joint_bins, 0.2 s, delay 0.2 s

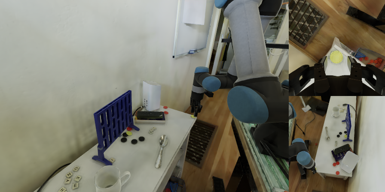R joints -246 -55 134 -168 -90 89, 294 -326 37, -1 1 -100, -42 91 1, 43. Camera 323 548 525, 32 -85 -42, -93 -36 1

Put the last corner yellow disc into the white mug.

128 129 128 127 128 128 128
